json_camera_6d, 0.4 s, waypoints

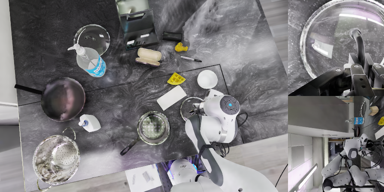R 300 84 866, 1 16 99, -93 35 -5, 10. Camera 935, -2 -15 -99
{"arm": {"position": [0.300, 0.084, 0.866], "rotation": [0.357, 0.922, -0.150, -0.934, 0.354, -0.048], "gripper": 0.010}}

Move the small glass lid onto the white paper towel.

{"arm": {"position": [0.303, 0.082, 0.866], "rotation": [0.368, 0.919, -0.145, -0.930, 0.366, -0.040], "gripper": 0.001}}
